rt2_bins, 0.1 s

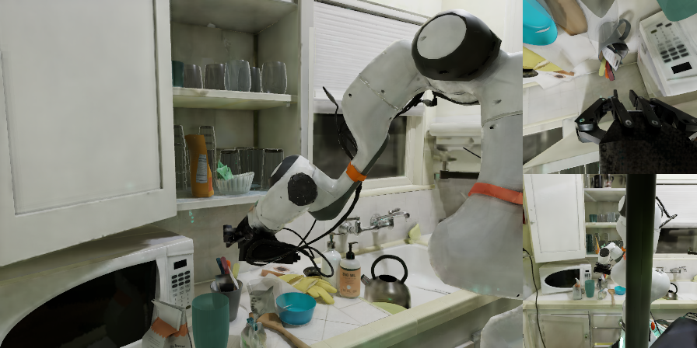R 596 -249 239, 70 -45 -55, 64 73 22, 33. Camera 167 555 523, 39 -91 -10, -92 -40 -1

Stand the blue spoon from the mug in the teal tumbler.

0 133 121 125 133 126 133 160
